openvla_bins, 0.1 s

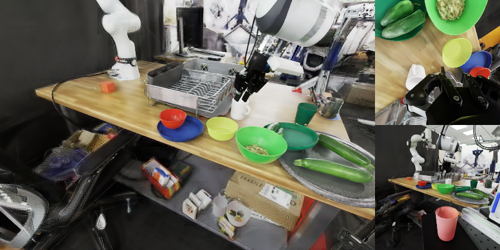R 197 -99 663, -31 76 56, -86 2 -51, 36. Camera 412, 3 -84 -53

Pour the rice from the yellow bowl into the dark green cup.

128 128 128 128 128 128 102
